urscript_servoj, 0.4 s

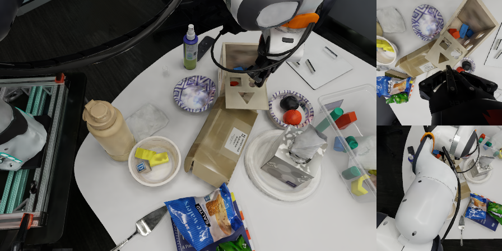R joints -12 37 23 -86 -17 119 72, 702 63 204, -1 -2 -100, 85 53 -2, 0. Camera 479 -322 739, 3 45 -89, 100 -7 0
servoj([-0.2180, 0.6388, 0.3992, -1.5007, -0.2881, 2.0813, 1.2646])
rq_move(255)

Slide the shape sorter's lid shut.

servoj([-0.3202, 0.5648, 0.3944, -1.6368, -0.2541, 2.1528, 1.1645])
